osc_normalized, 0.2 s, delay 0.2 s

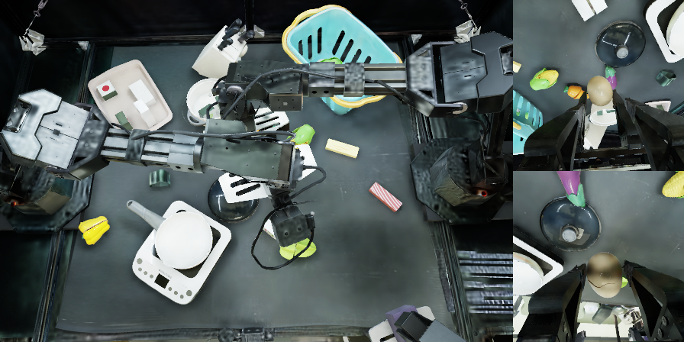R 10 -2 136, -16 -7 -98, 30 -95 2, 41. L -34 -16 192, 27 11 -96, -37 93 0, 49. Camera -267 -10 806, 36 0 -93, -2 -100 -1

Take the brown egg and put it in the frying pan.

[0.000, 0.000, 0.000, 0.000, 0.000, 0.000, 1.00, 0.000, -0.004, 0.001, 0.000, 0.000, 0.000, -0.66]
